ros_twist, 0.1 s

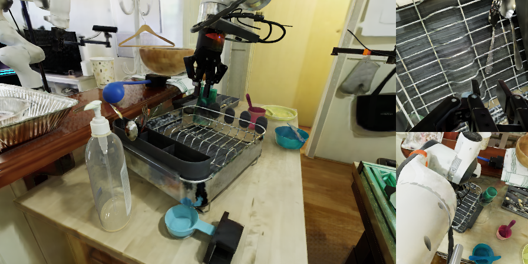R 617 87 223, 3 26 -97, 57 79 23, 24. Camera 391 614 380, 36 -82 -44, -91 -42 4

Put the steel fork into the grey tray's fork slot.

twist: {linear: {x: -0.008, y: 0.095, z: -0.024}, angular: {x: 0.00, y: 0.07, z: 0.21}}
gripper: {position: 0.024}
